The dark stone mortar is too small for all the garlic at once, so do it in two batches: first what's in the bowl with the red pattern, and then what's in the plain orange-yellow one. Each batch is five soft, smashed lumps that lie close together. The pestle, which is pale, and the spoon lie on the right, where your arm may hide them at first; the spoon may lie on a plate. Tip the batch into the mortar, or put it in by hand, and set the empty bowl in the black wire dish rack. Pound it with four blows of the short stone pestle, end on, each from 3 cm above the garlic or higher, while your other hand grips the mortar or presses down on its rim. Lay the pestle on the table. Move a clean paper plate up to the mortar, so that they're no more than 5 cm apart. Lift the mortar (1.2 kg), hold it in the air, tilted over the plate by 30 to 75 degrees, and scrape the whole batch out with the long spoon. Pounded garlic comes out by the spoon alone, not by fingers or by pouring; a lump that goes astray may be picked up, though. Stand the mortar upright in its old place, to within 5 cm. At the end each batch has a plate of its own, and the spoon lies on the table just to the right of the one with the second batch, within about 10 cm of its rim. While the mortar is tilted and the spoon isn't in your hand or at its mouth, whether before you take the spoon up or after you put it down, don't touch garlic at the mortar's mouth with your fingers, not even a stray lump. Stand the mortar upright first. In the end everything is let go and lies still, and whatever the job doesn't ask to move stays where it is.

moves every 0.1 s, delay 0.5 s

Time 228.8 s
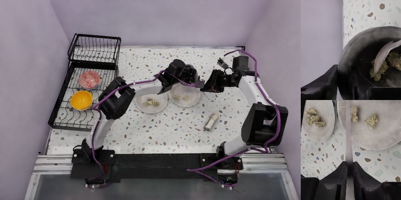C561 R566701380439567542576564508009 L556698410576534555498586449017

R504494509504502499492 L510470502508501489490
R503495507504501499492 L510472501508501489490
R502496506503501499492 L511472500508501490490
R502496506504501498492 L510473501508501490490
R502497506504500498492 L510473501508501490490
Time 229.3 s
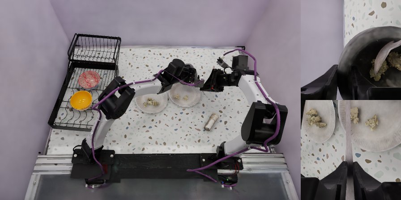C561 R566701381439567542576564509009 L556698410576534556499586449017

R502497505504500499492 L510473501508501490490
R502497505503500499492 L510473501507502490490
R502497504503500499492 L510473501507502490490
R501497504503500499492 L510474500507502490490
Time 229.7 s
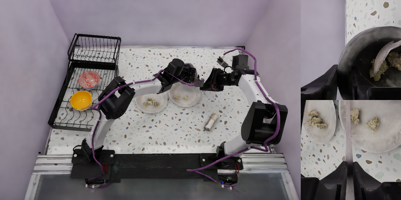C561 R566701381439567542576564509009 L555697411576533556500587450017

R501498503 L509474501507502490490
R501498503 L510474501507502490490
R501496501 L509474501507501490490
R501495498 L509474501507502490490
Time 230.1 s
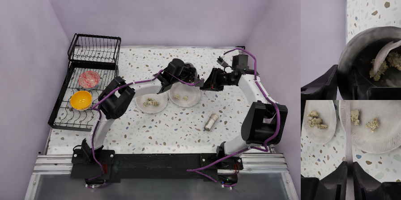C561 R566701381439567543576564509009 L555697411576532556500587450017

R502491493 L509474501507502490490
R502488489 L509474501507501490490
R502487489 L509475501507501490490
R501489489 L507475503507501490490
R501495491497500501492 L504475506507500491490
R499497494496499502492 L502475509507499491490
R499498497496499502492 L502475509507499491490
R499501499495499502492 L502475509507499491490
